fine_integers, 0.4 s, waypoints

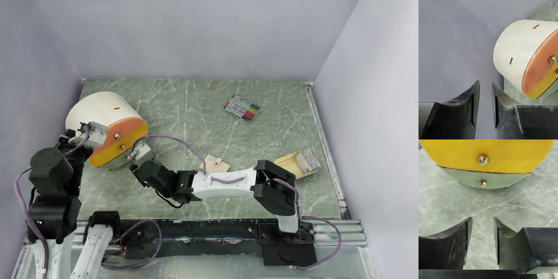R 194 201 146, 66 64 -40, 71 -70 5, 33. L 189 358 357, 97 18 -13, 4 -72 -69, 18. Camera -180 10 948, 52 -4 -85, -1 -100 4
19355,20086,14568,-21511,-9391,-14479,3316,18913,35777,35657,-19115,5723,-15529,1835

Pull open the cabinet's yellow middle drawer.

22044,23539,15281,-20784,-8387,-15343,3400,16901,38289,36971,-18747,3703,-15261,1972
